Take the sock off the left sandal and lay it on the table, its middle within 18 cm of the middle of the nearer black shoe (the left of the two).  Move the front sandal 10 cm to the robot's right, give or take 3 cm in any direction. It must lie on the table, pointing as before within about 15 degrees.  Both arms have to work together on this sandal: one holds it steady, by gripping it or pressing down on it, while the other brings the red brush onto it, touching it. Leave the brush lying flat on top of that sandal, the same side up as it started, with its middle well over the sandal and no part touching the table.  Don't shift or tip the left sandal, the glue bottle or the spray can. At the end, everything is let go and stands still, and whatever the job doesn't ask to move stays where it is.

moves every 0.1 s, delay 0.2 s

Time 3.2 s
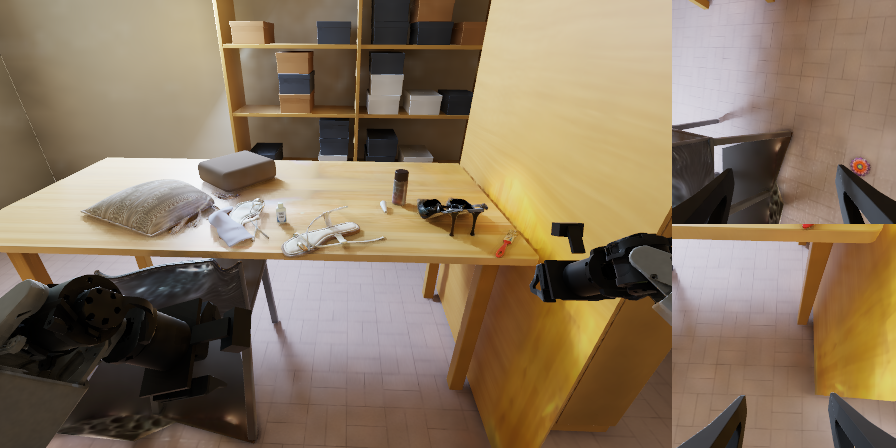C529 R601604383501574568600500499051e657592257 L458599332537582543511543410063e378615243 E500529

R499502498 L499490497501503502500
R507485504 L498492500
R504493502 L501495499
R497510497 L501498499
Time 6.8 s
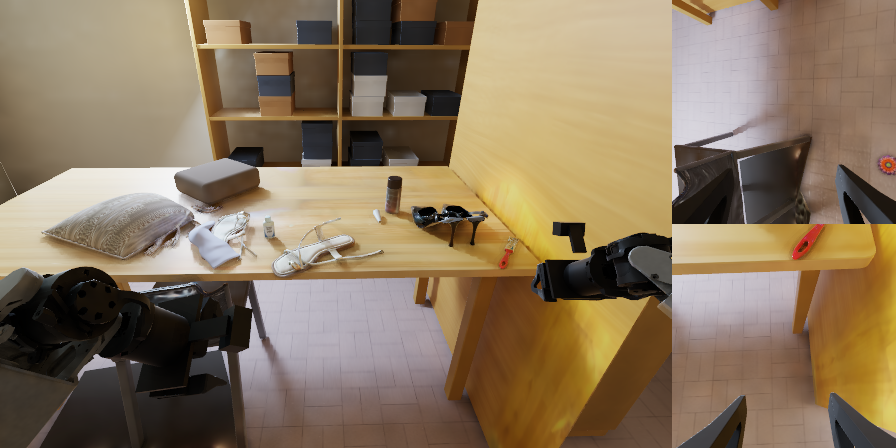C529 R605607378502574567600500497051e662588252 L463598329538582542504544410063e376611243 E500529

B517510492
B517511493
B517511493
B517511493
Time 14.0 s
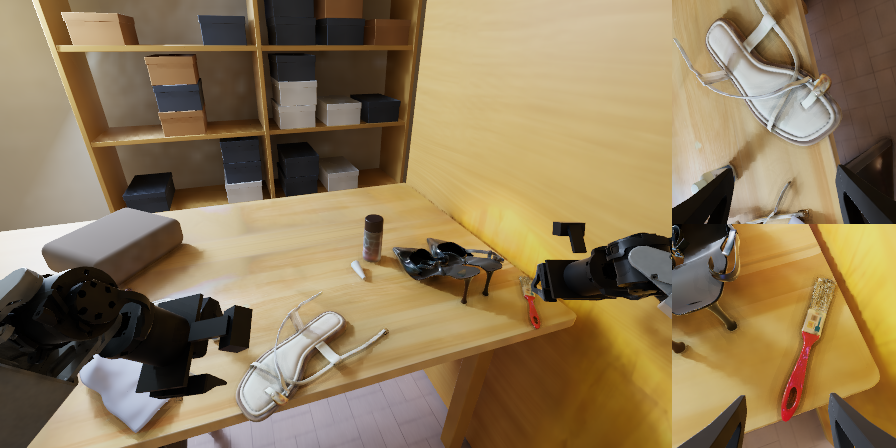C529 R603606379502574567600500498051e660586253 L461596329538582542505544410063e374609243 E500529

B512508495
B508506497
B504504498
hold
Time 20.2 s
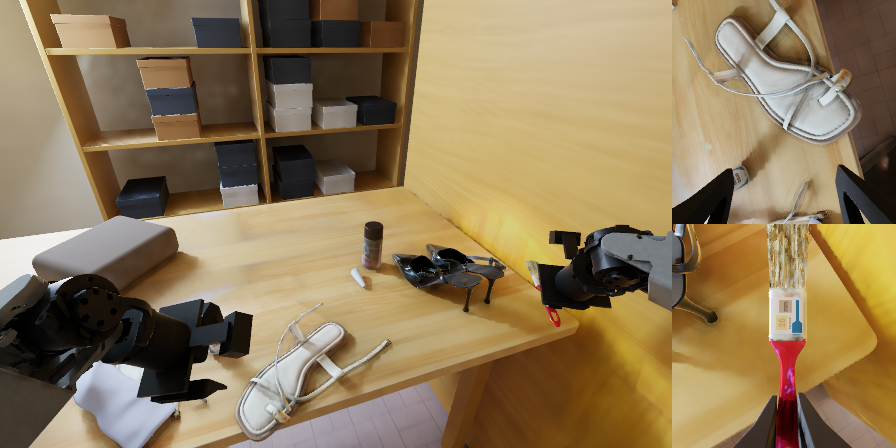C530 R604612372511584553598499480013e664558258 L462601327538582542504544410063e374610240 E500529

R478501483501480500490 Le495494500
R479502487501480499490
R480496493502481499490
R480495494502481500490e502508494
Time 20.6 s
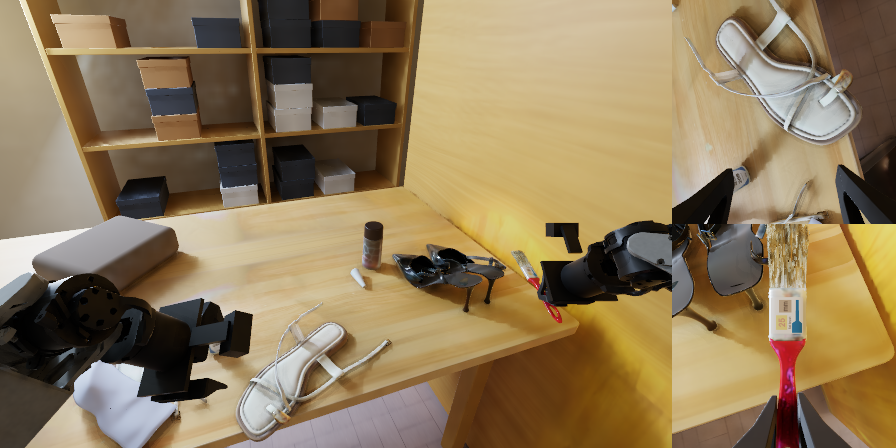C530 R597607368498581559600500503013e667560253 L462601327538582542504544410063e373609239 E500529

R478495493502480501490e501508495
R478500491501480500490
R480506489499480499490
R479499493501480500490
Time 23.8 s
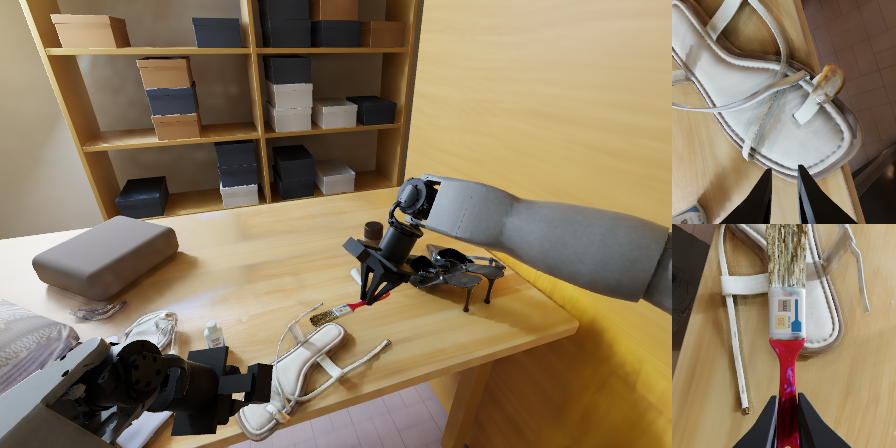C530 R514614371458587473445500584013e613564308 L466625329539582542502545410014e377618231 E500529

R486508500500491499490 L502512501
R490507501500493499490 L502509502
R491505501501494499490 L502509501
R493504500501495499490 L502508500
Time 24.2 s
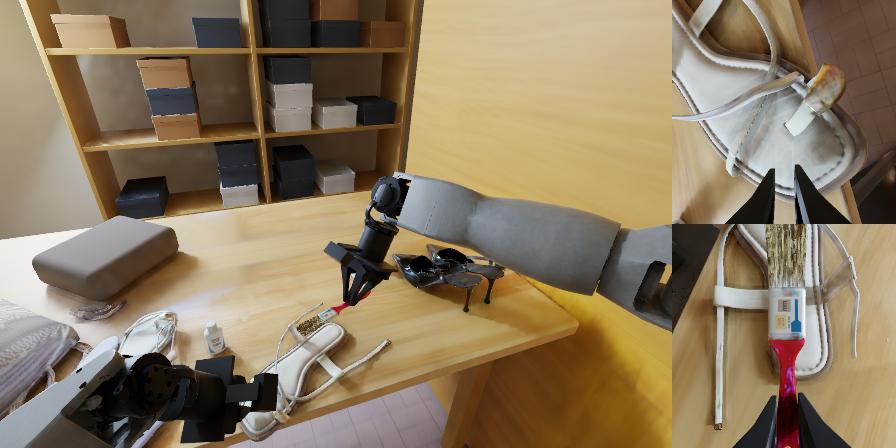C530 R507614371463587469434499575013e604565312 L467630330539582542503544410012e379621230 E500529

R494504501500495499490 L501508501
R493503501500495499490 L502510501
R493504501501496499490 L503512501e507510498
R494503500501497500490 L502510501e507510498
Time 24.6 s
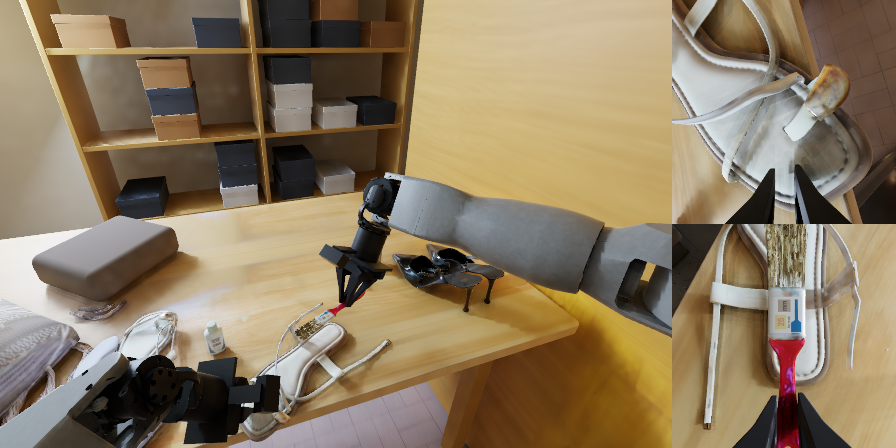C530 R505615371466588467429499570013e600565313 L468631330539582542503544410012e380622230 E500529

R498502500 L502508499
L501507498
L500506498
L500506498
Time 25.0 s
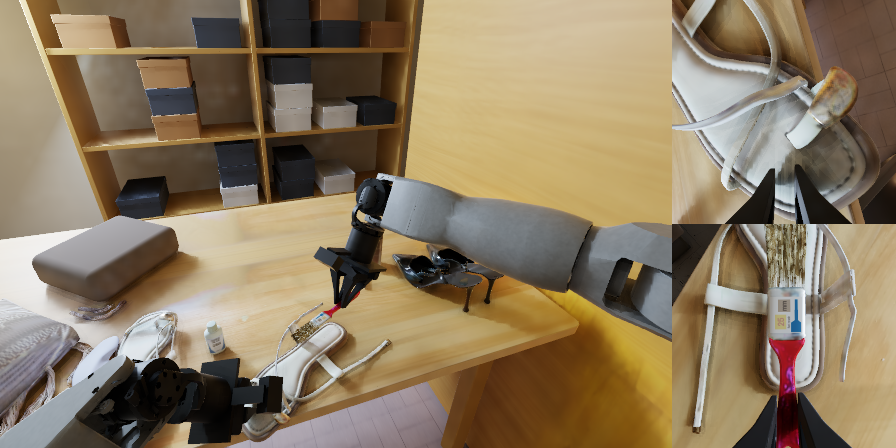C530 R503616371468588466426499568013e597565314 L468633331539581543503545411012e381624230 E500529

L500506498
L500506498
L500505498
L500505498
L500505498
L500505498
L500505499
L500504499
L500505498
L500504499
R499502500 L500504498
L500505498
L500505498
L500505499
L500504499
R500509501 L500505498
R499516502 L500504498
R496526501 L500504498
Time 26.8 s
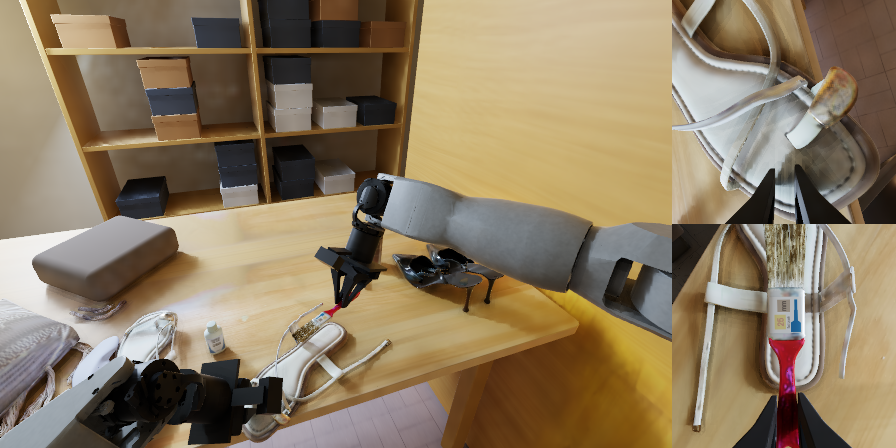C530 R503616372468588466426499568013e597566314 L468633331540581543502545411012e381624229 E500529

R492532499500501499490 L500505498
R493524497 L500505498
R490515492 L500505498
R487509491 L500504499
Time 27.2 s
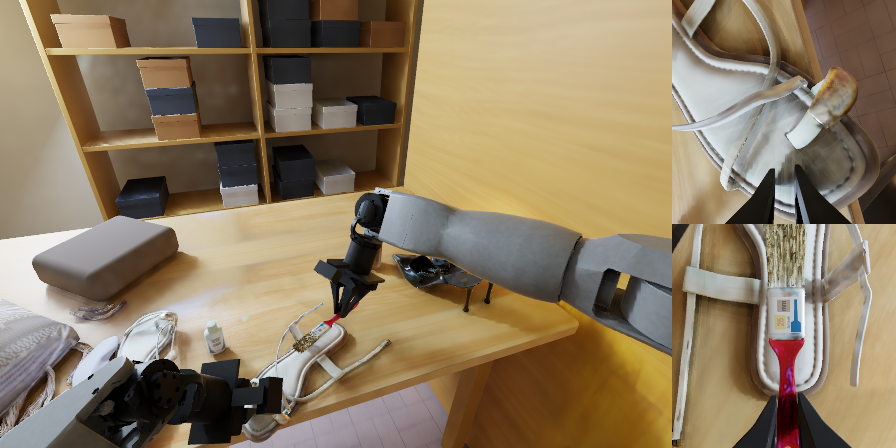C530 R502625372469589466427500568013e596569314 L468633331540581543502546411012e381624229 E500529

R489505493 L500504498
R491506492e499510499 L500505498
R491505492e499510499 L500505498
R491507491 L500504498
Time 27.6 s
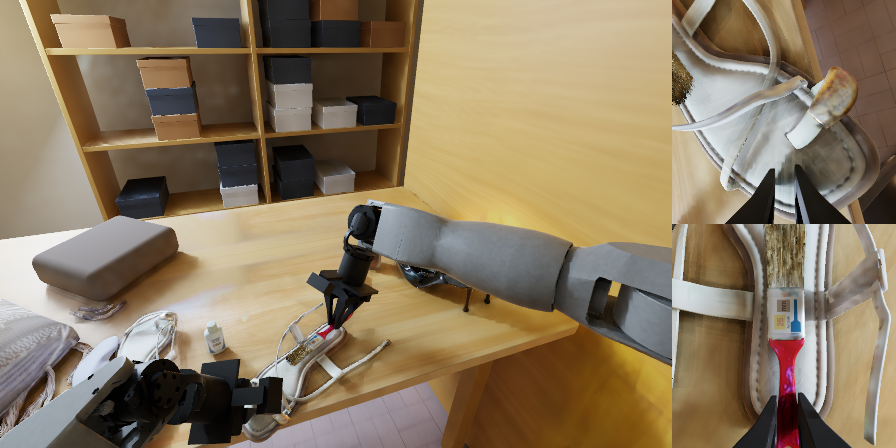C530 R499629370469589467427500568013e595571314 L468633331540581543502546411012e381624229 E500529

R495507493 L500504498
R496506497 L500505498
R496506498 L500505498
R497505499 L500504499
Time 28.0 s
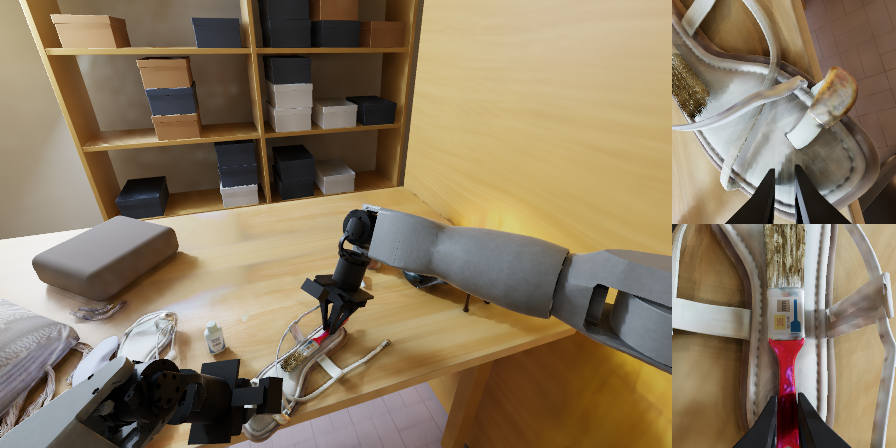C530 R497630367468589466427500568013e594573313 L468633331540581543502546411012e381624229 E500529

R497504499 L500505498
R498503499 L500505498
R498502499 L500504498
R499502499 L500505498
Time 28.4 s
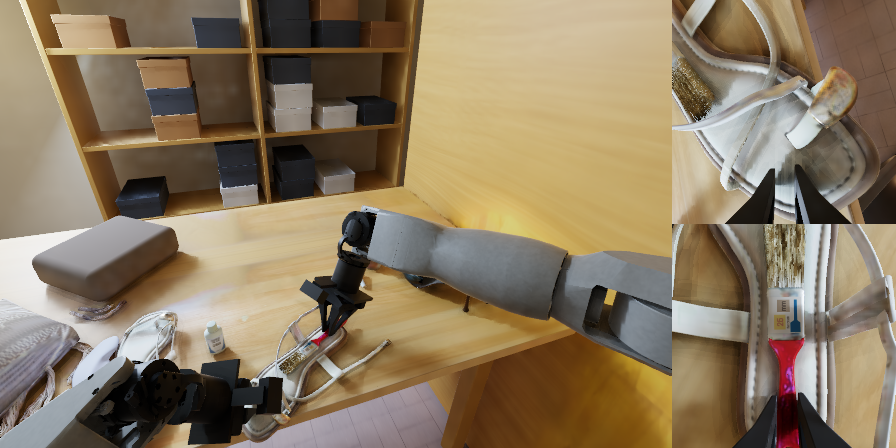C530 R496631367468589467427500568013e594574313 L468633331540581543502546411012e381624229 E500529

R499502499 L500505498
R499502499500500500540 L500505498
R500501500500500500540 L500504499
R500502499500500500540 L500504499
R502502498499499499540 L500505498
R502502499499499499528 L500505498
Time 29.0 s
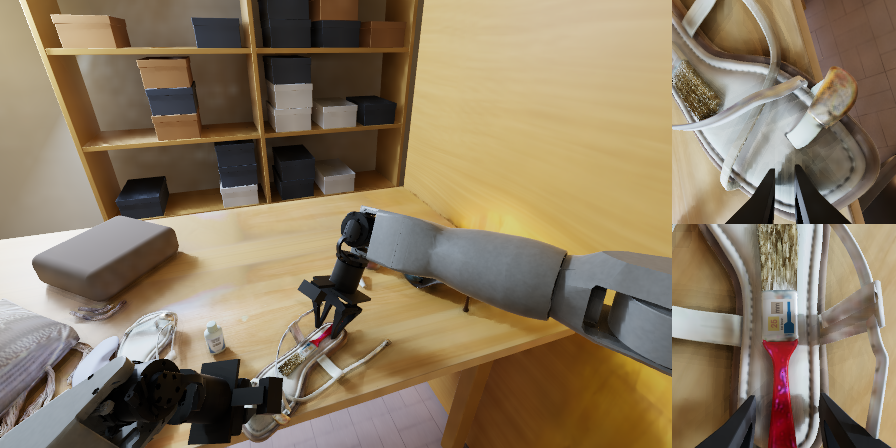C530 R495631368467589468427498569046e594574313 L468633331540581543502546411012e381624229 E500529

R501502501500500500515 L500505498
L500504498
L500505498
L500504498
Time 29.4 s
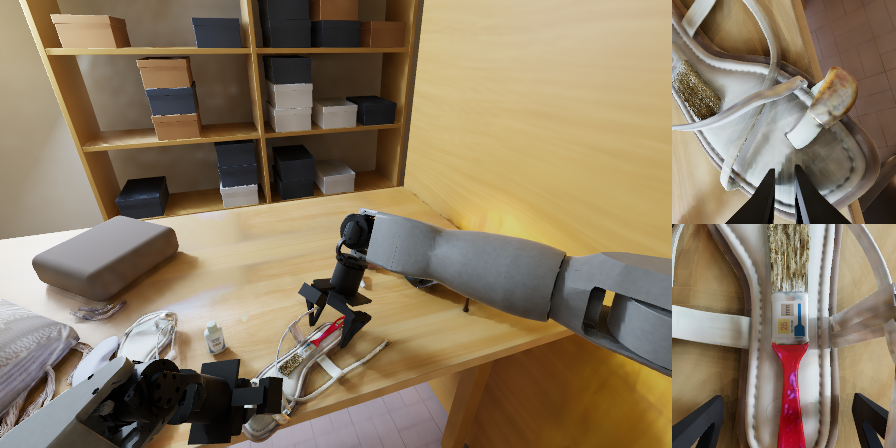C530 R496632366469589466427500568080e594574313 L468633331540581543502546411012e381624229 E500529

L500504499
L500505498
L500505498
R500503500502501499500 L500504498
R500505500504501497500 L500504498
R501506500504501496500 L500505498
R501506499504501496500 L500505498
R500502501503501498460e500505499 L500505498
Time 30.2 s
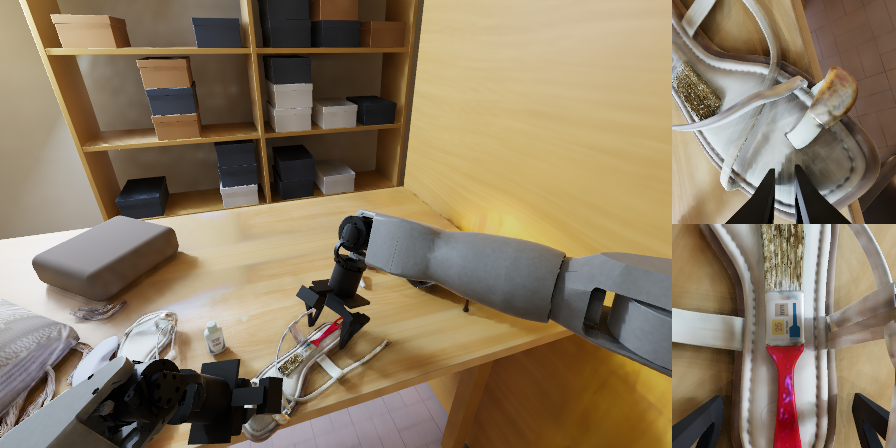C530 R496633366470590469427499569080e594574313 L468633331540581543502546411012e381624229 E500529

R499501500501500499460e499506499 L500505498
R499501499500500500460 L500505498
R500503498499500500460 L500505498
R501502499499500500460 L500505498
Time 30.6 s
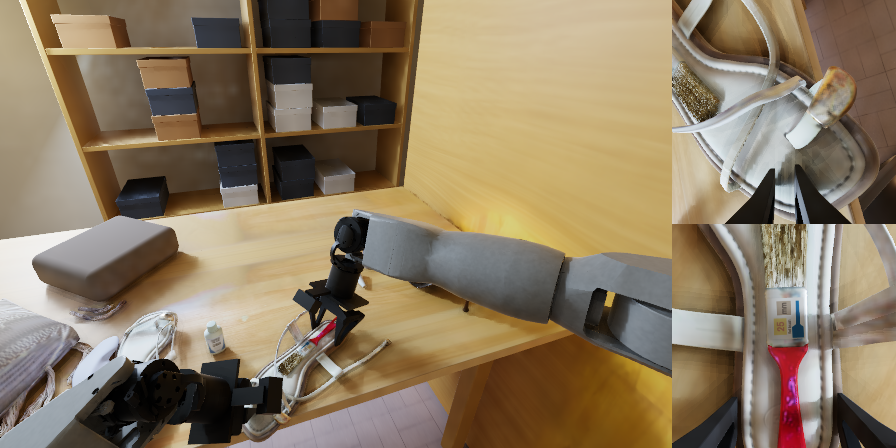C530 R495633367473592473427499569058e594574313 L468633331540581543502546411012e381624229 E500529

R500502499499500500460 L500505498
R500502499 L500505498
L500504498
L500504498
L500504498
L500505498
L500504498
L500504498
L500504498
L501504498
L500504498
L500505498
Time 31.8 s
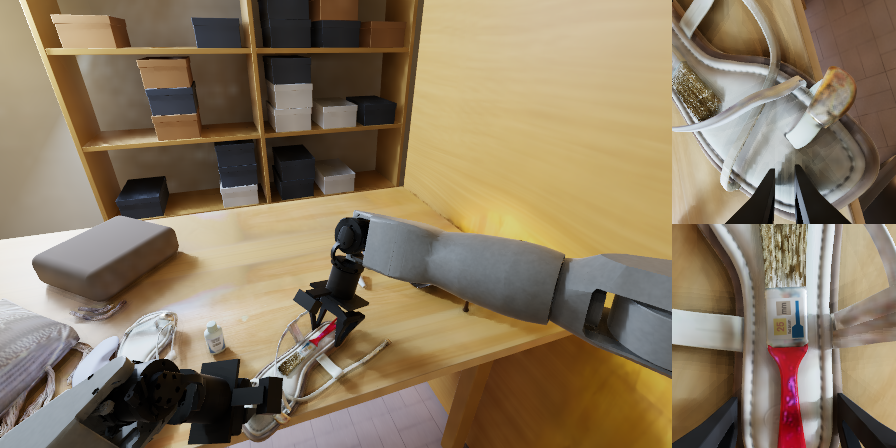C530 R496633367472592472428499569058e594574313 L468633331540581543502546411012e381624229 E500529

L499495498
L497487497
L494474497
L492462499
L493461502502500500500
R504500502 L485465505501503500509
R509497504 L477469504498506500509
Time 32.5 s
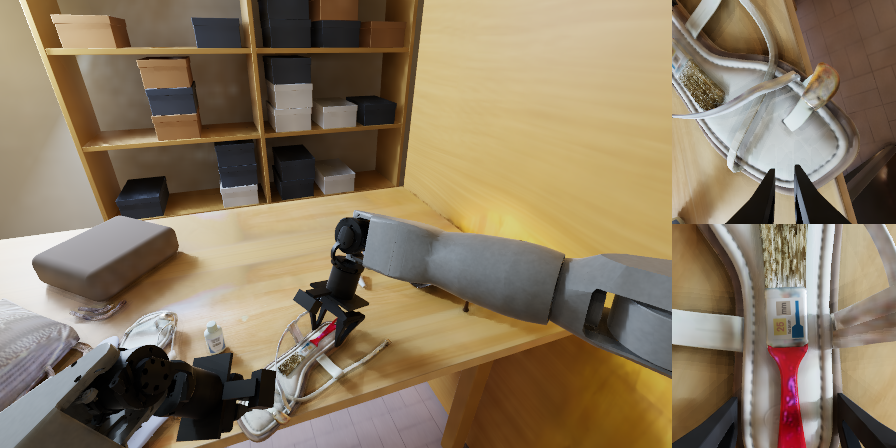C530 R496633367473592472428499569058e594574313 L466626329540583539502542409012e379621231 E500529

R512496505 L471470506497507501506
R518498507501502500490 L466478509497507502515
R521499509501503500490 L464485509496509501514
R522499511501503500490 L463491509495510501509
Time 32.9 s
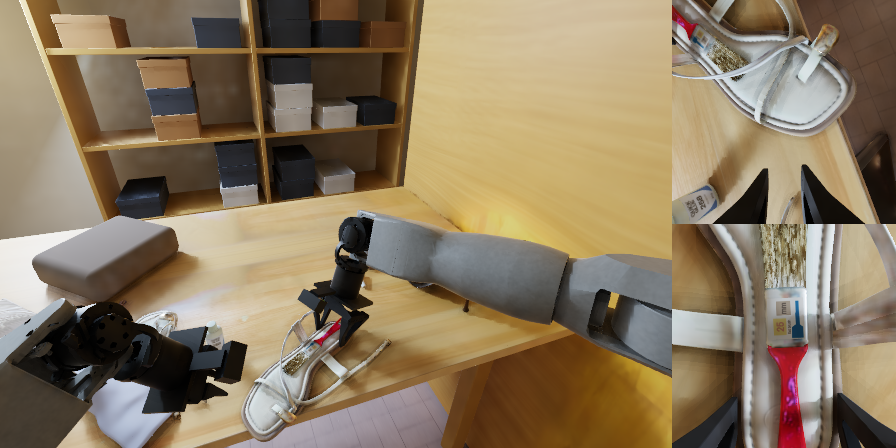C530 R498633367473592471428500569058e596574313 L458616329543585530494536407023e375614234 E500529

R522499511 L463492510495510501515e479464504
R521499510501502500490 L463489510495510502514e477458505
R520500511e511504496 L459487510495510503508e479457506
R519500511501503500490e510504496 L456484513496509503515
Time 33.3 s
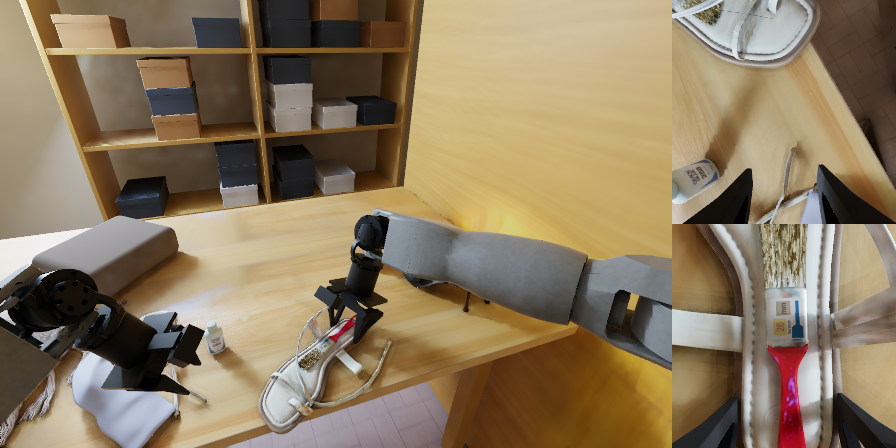C530 R506633369472592472429500571058e600574312 L446615331546588515480526406043e370606235 E500529

R517501510 L460485512497509503514
R515502507 L466489510496509502508e492475510
R513502507 L467490510495510502514e492474512
R513502507500502501490 L460485510496511503514
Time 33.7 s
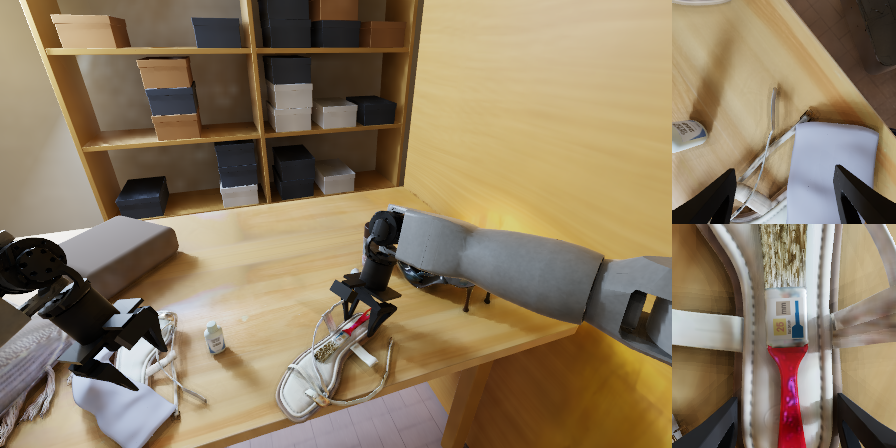C530 R513633373472592473431500572058e604574310 L430613333543590500466516407060e365594238 E500529

R512502506 L457480514497510503508
R508501505 L461482514497509502512e488450512
R504501504 L462486510495511502512e485430511
R500500502 L460483510496511502507e487432510
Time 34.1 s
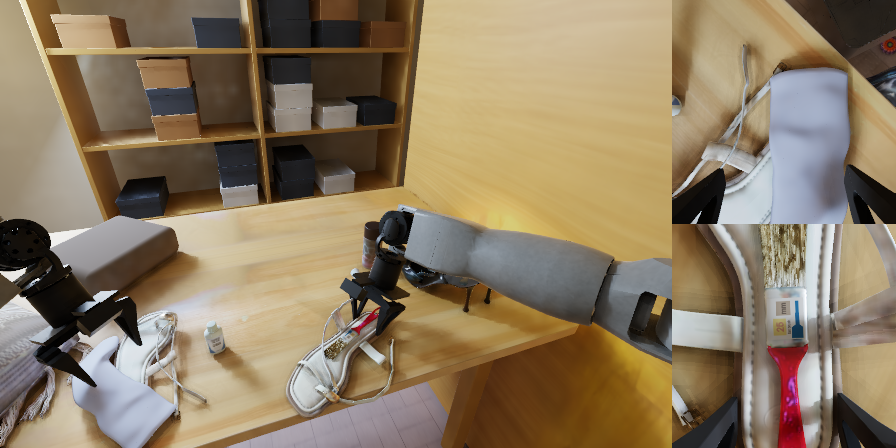C530 R517633374472592473432500573058e606574310 L417612335540591486454506411076e364588242 E500529

R500500502501500500523 L454481512496511503506e487425511
R500500502501500500523 L448481511496511503505e488418511
R500500502501501500521 L450482510496510503500e489425508
R499501501501501500505 L452483508497508502500e490431505
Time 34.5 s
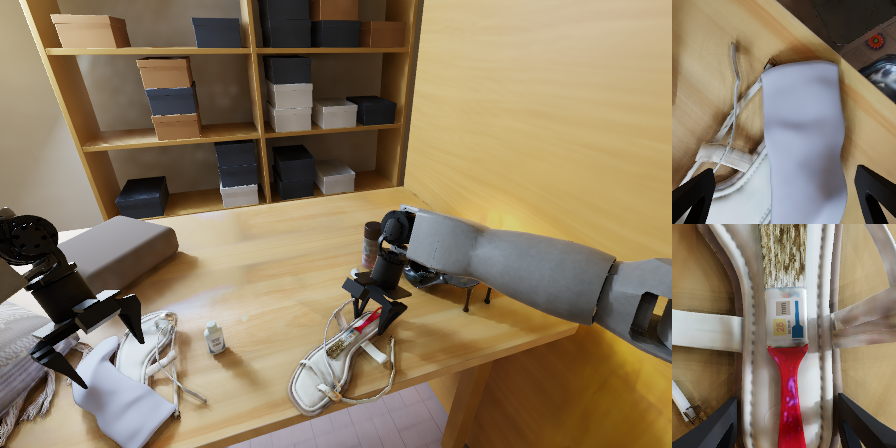C530 R517633374471592473432500573067e606574309 L416613336537591481449503414088e362581245 E500529

R500492501500500501500 L453482507497507502500e490435503
R500484501 L454482506498505501500e491439500
R501472501 L456483505499504501500e491444498
R500463501499500501500 L458483505499503501500e492449497
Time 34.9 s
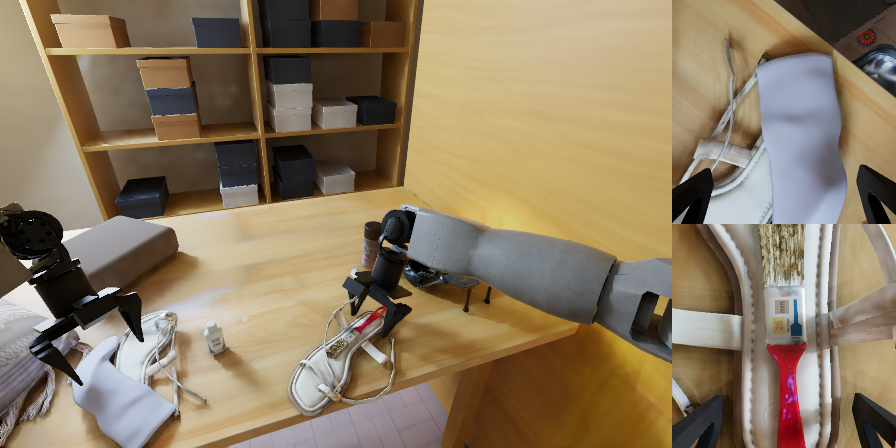C530 R518632375471592473432500573080e606574310 L414612337535591477445500417089e362575247 E500529

R499466501 L461484504e492453496
R505470494500503501500 L465484504e493458495
R511473484499505501500e525482492 L468484503e494462494
R515474480499505501500e530481489 L472485503e494467494
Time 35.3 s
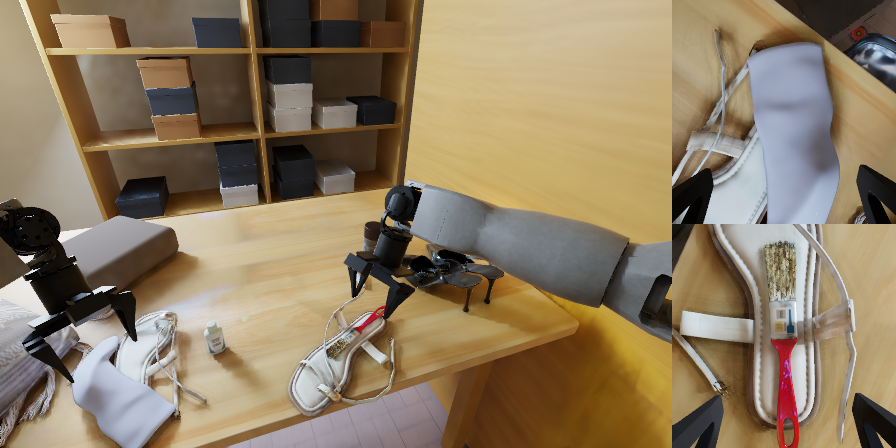C530 R518619375470591473432499573080e608569310 L411612337534591474442498418089e361570248 E500529

R520483479500506501500 L476485503e495471494
R520486475501507502500 L480486503e496476494
R523493469499508501500 L484486504e497481495
R525496469499508500500 L488486504503500499500e497485496
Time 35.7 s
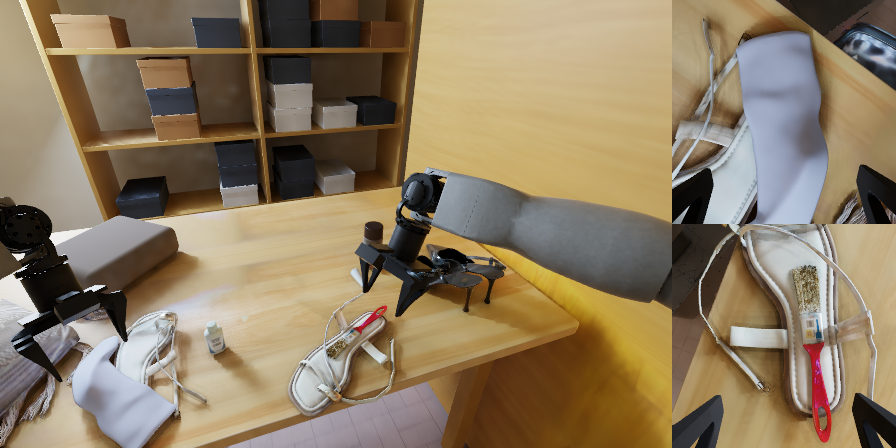C530 R523611367466590474438499578080e619564305 L407612337533590472442496419089e360565248 E500529

R524497469499508500500 L493487505504500499500e498490497
R523496468500508501500 L498487506504500499500
R523496469500508501500 L501489505503500499500
R524495469500508501500 L502493503
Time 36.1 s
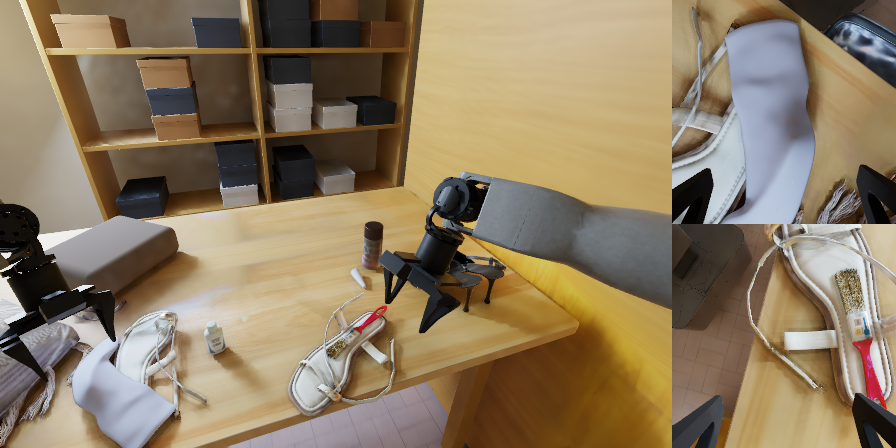C530 R531608355463590477446500584080e633563296 L403611337533590472442496419089e360561247 E500529

R524497469499508501500 L502495503
R524497468499508501500 L502495503
R524497468499508501500 L502495502
R522497469500508501500 L502496502
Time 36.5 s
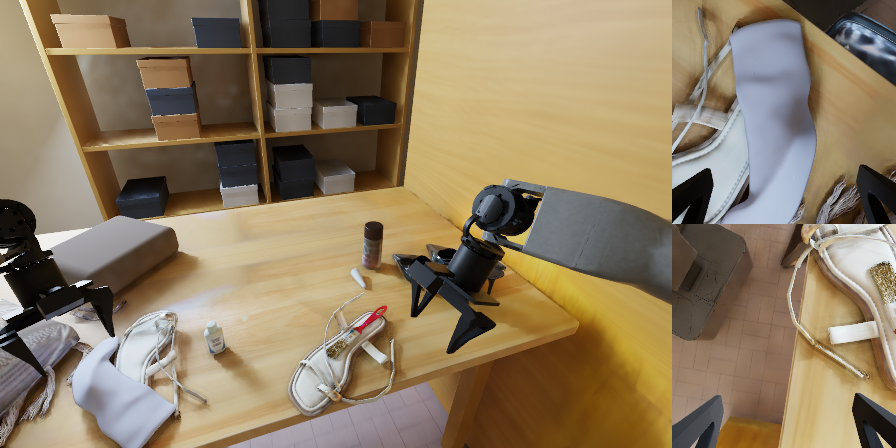C530 R540606343460589481456499590080e645562285 L403610337533591473442497419089e359560247 E500529

R514499480500505500500 L501498501
R512500483499505500500
R511500484499505501500
R510499481500504501500
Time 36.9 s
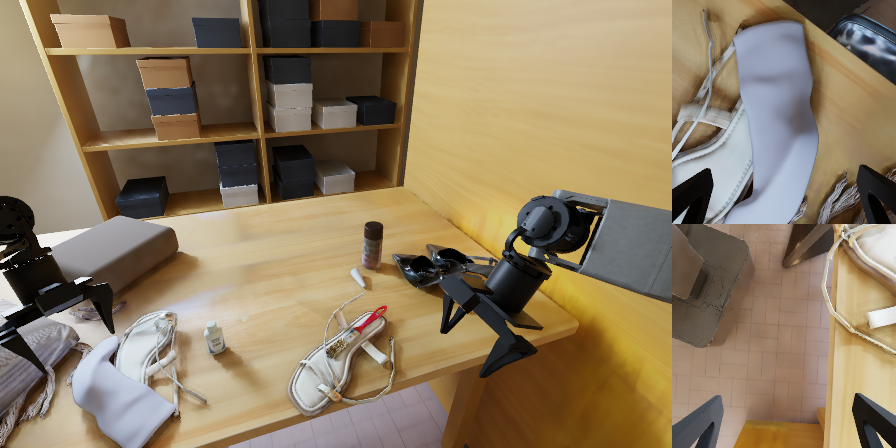C530 R547604333457589484464499593080e655562273 L403608338533591474442498419089e359560247 E500529

R512500485500504500500
R508500489500503500500
R505501493
R503501494500502500500
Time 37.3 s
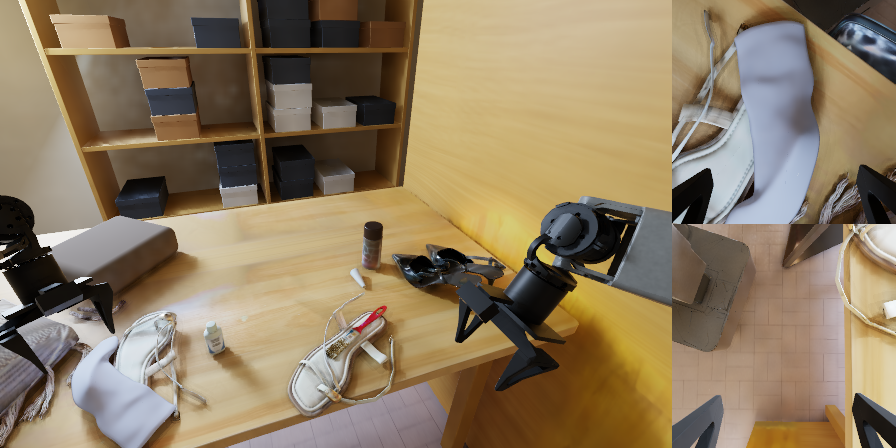C530 R551603328456589486469499595080e659562267 L403608338533591474442498419089e359560247 E500529

R503501494
R503501492499502501500
R505501493
R505501494500502500500
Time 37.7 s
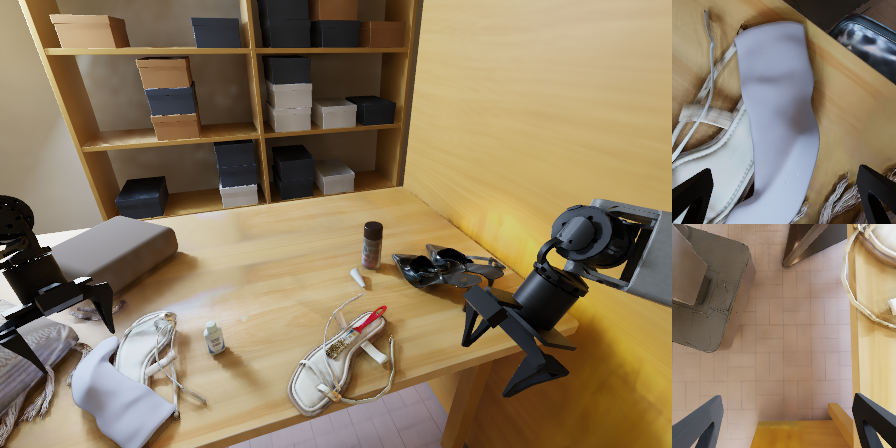C530 R552603325456589487470499595080e661562265 L403608338533591474442498419089e359560246 E500529

R503501495
R500501497
hold
hold
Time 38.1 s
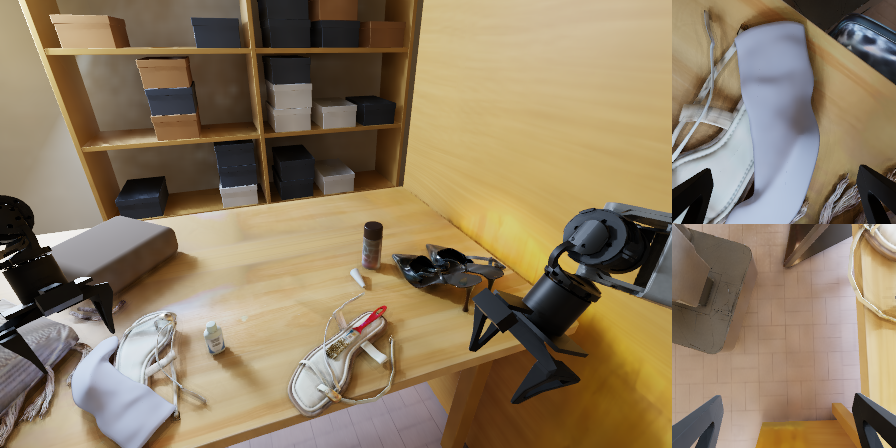C530 R554603323455589487472499596080e662562262 L403608338533591474442498419089e359560246 E500529

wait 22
L500509500
L499517501500502500500
L498530500500503500500
L497538499499504500500
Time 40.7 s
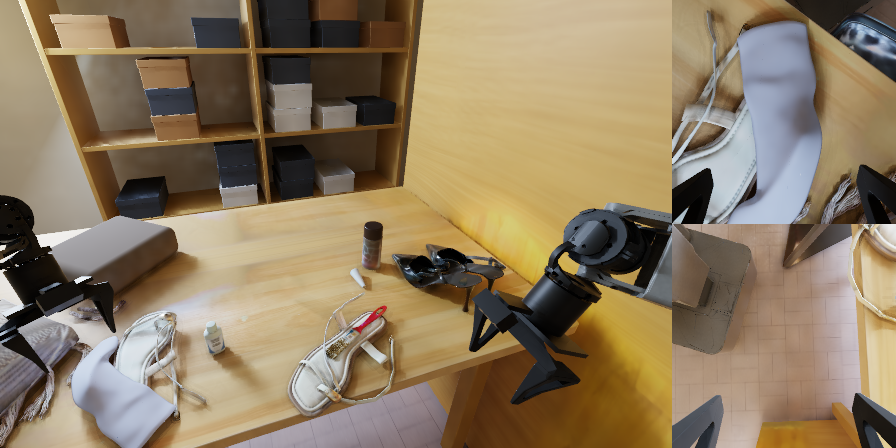C530 R553603323455589488472499596080e662562262 L403608338534591475441500419089e359560247 E500529

L498533497498503501500
L499526499
L500521501
L500521500
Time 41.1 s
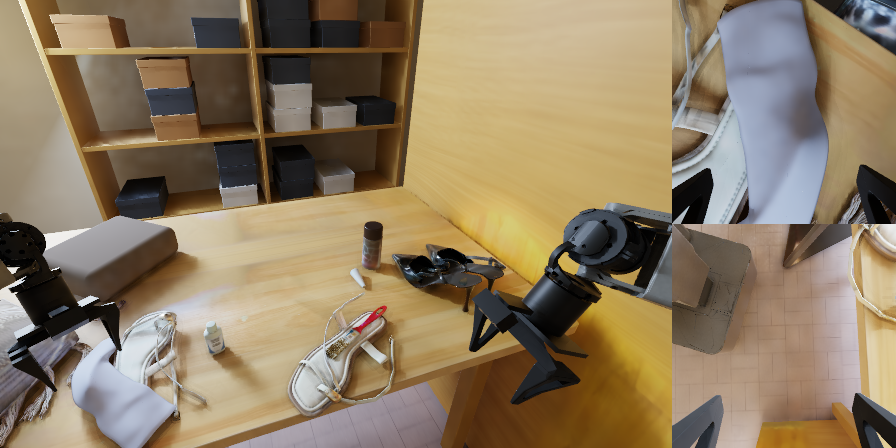C530 R553603323455589488472499596080e662562262 L402619338533591474438500421089e360562247 E500529

L499519499
L499518498
L499515499
L500511500
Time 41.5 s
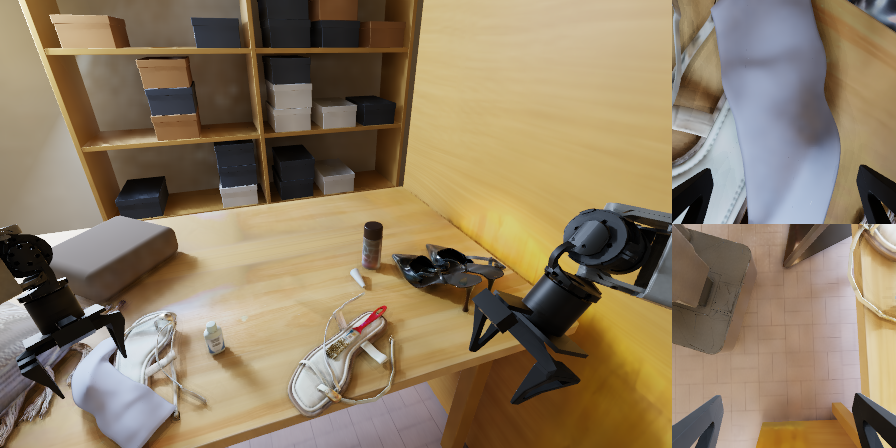C530 R553603323455589488472499596080e662562262 L403624338533591474438500422089e360563248 E500529

L500511500
L500512500
L499513499
L499512498
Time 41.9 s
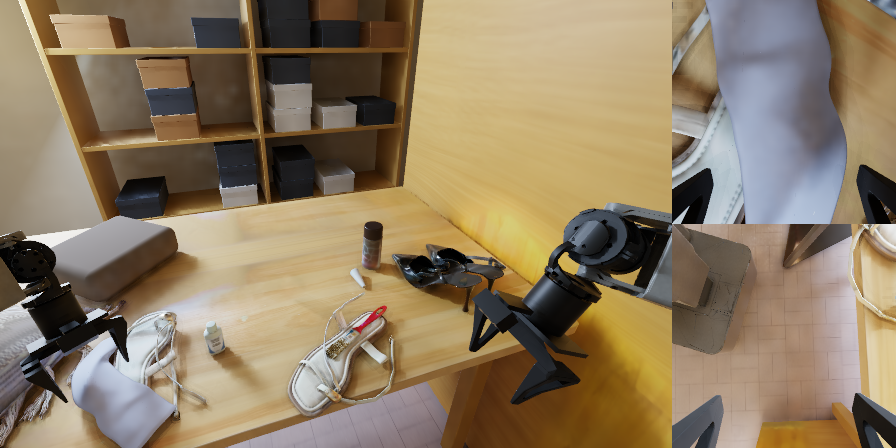C530 R553603323455589488472499596080e662562262 L403627339533591475438501422089e360564248 E500529

L499509499499501500495e501508501
L500506499499501500495e501508501
L500508498499500501493
L499510496498500501493
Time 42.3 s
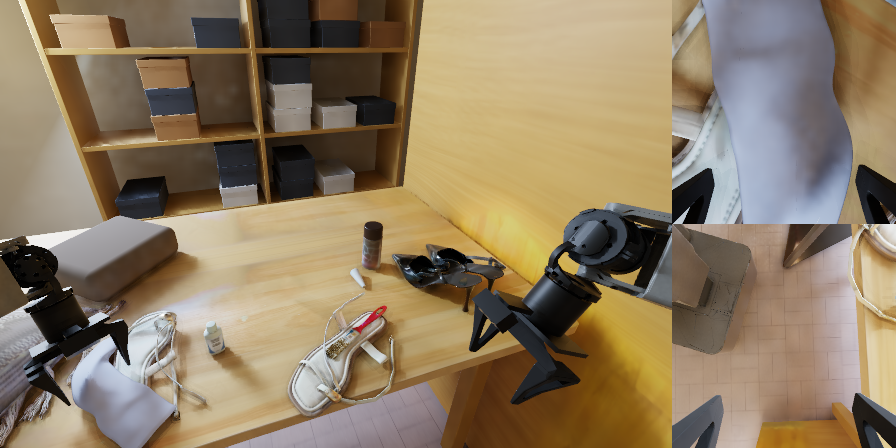C530 R553603323455589488472499596080e662562262 L403628339534591475438501422086e360565248 E500529

L499506497499500501493
L500505498499500501493
L500504499499500500493
L500503499499500500493
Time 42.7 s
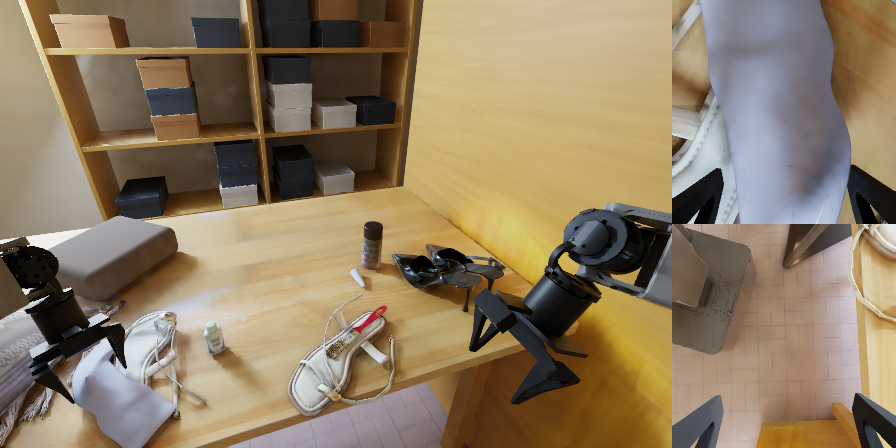C530 R553603323455589488472499596080e662562262 L402629339533591474438501422075e361566248 E500529

L500502499500500500493
L499502500500500500493
L500502500500500500493
L500501500500500500493
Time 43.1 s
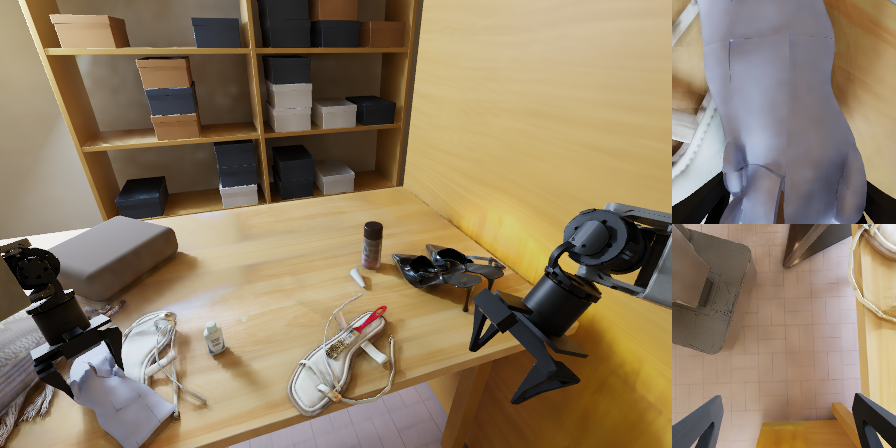C530 R553603323455589488472499596080e662562262 L403630338533591474437500422065e361566248 E500529

L500501500500500500493
L500501500500500500493
L500501500500500500493
L500501500500500500493
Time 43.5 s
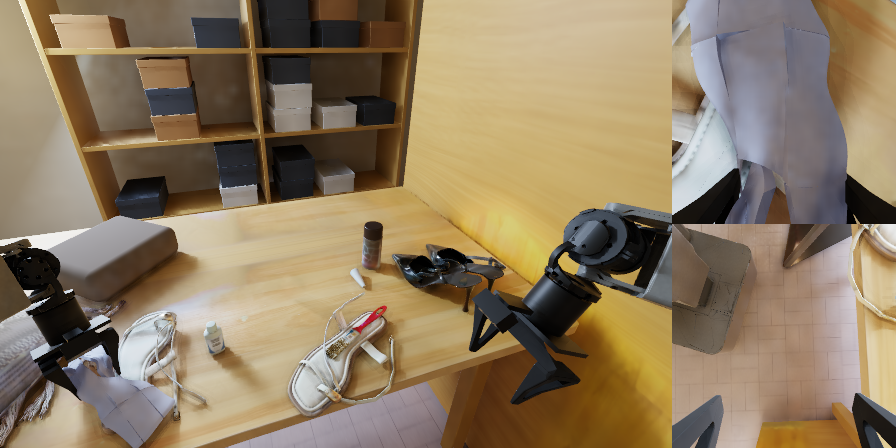C530 R553603323455589488472499596080e662562262 L403630338533591474437500422054e361566248 E500529

L500501500500500500493
L500501500500500500493
L500501500500500500493
L500501500500500500493
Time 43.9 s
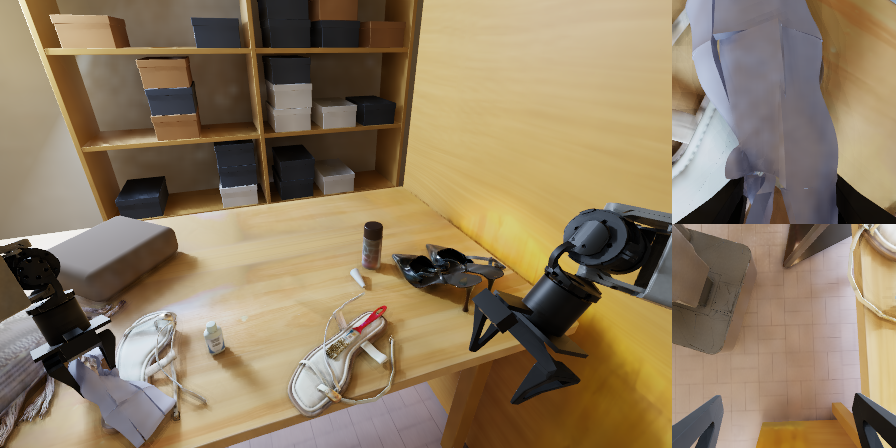C530 R553603323455589488472499596080e662562262 L403630338533591474437500422044e361566248 E500529

L500501500500500500493
L499501500500500500493
L500501500500500500493
L500501500500500500493
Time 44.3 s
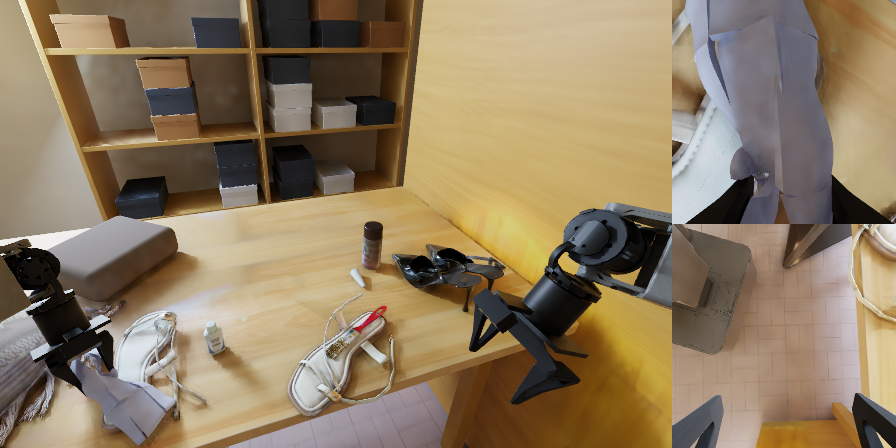C530 R553603323455589488472499596080e662562262 L403630338533591474437500422038e361566248 E500529

L500501500500500500495
L500501500500500500506
hold
hold
